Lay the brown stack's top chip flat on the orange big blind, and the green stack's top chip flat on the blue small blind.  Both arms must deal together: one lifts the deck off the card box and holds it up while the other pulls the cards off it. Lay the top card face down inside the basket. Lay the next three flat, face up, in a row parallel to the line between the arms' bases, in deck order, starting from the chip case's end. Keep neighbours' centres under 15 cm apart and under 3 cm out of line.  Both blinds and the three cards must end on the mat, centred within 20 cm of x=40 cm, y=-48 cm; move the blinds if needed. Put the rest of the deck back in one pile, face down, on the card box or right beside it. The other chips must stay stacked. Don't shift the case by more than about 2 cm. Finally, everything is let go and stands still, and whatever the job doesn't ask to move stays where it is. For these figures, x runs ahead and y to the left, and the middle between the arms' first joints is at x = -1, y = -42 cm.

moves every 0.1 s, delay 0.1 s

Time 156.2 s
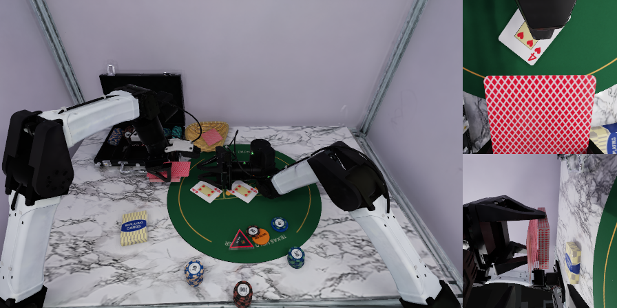C540 R476634385400501496501600499040 L456638386517599500503500400063

R481490501
R482489501
R483489502
R484489502
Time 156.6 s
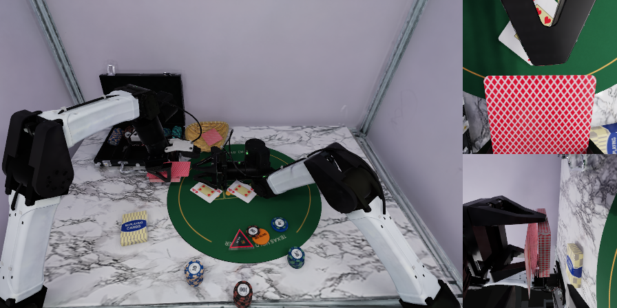C540 R473634384400501495501600499040 L456638386517599500503500400063

R487488502
R489487501
R491487501
R492486502
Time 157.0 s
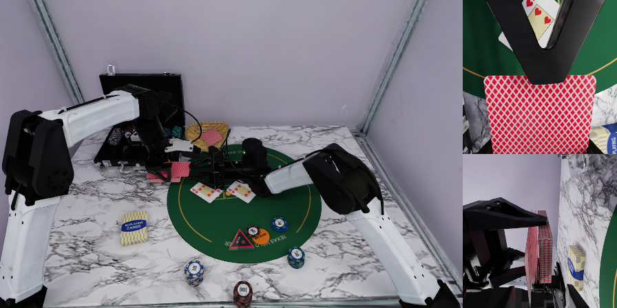C540 R471634384400502495502600498041 L456638386517599500503500400063

R492486502501502502500
R492485501501502502500
R492485501501502503500
R492484501501501503500
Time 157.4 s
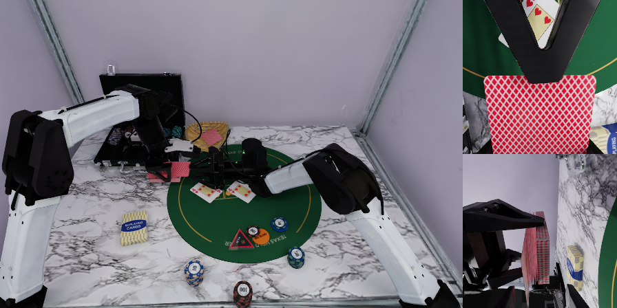C540 R471634385400503496503600497041 L456638386517599500503500400063

R493485500501501503500
R495487501
R499493501
R501495501
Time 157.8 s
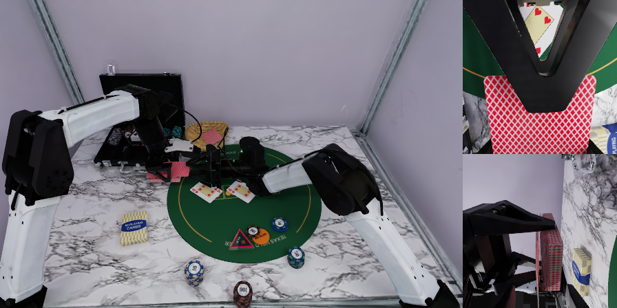C540 R469632385400501497501600497041 L456638386517599500503500400063

R501495501
R501496501
R501496501
R501496501
R501496500
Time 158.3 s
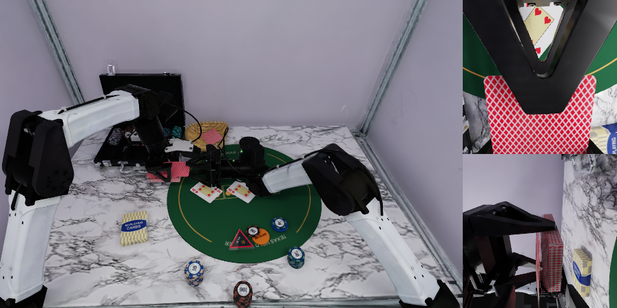C540 R469632385400501497501600497041 L456638386517599500503500400063

R501496500
R501497500
R501498500
R501498500
